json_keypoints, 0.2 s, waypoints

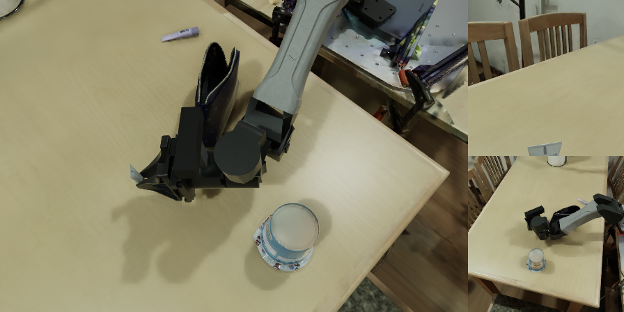R 647 73 56, 72 -68 -10, -69 -73 -1, 14. Camera 656 320 542, -28 -34 -90, -75 66 -2
{"arm": {"points": [559.8, 154.7, 67.7, 658.3, 85.0, 55.9, 634.8, 60.2, 55.5]}}

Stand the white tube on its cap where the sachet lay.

{"arm": {"points": [562.3, 145.6, 42.3, 656.0, 69.7, 35.0, 636.5, 50.5, 35.3]}}
